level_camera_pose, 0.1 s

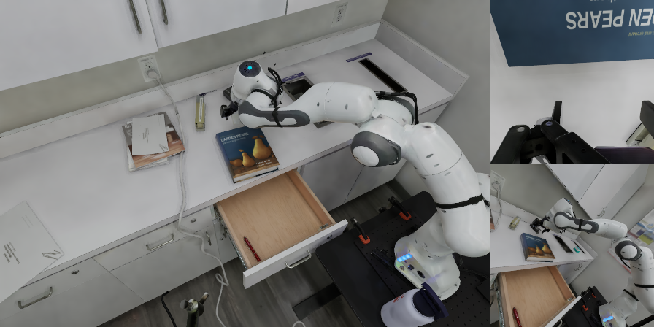R -39 898 913, -16 93 32, -95 -6 -31, 79. Camera 983, 0 80 59, 100 0 0
R490724478484593532405494469079

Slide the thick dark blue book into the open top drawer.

R487725480482590539407498463079
